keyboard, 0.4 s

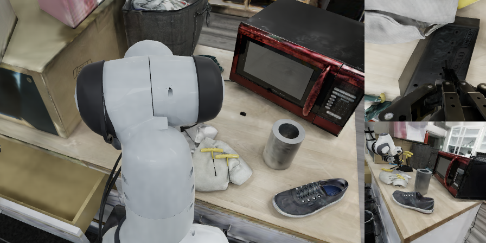R -100 798 744, -6 80 59, -99 0 -11, 3. Camera 854, 0 76 66, 100 1 0

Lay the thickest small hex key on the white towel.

> a8 r53 s10 k3 e2 j1 x3
